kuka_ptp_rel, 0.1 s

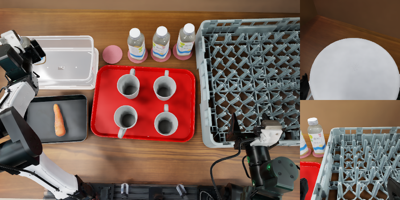R joints -16 22 21 -14 -15 -4, 252 -275 233, 96 1 -27, 1 -100 -1, 88. L joints 28 122 75 20 0 1, 531 510 129, 81 40 -44, 44 -90 0, 89. Camera 145 5 880, 23 2 -97, 2 -100 -2

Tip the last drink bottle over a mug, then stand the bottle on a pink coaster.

R: GRIP(88.4)
L: PTP_REL {A1 -0.02, A2 0.00, A3 0.08, A4 -0.04, A5 -0.02, A6 -0.01}
L: GRIP(89.8)
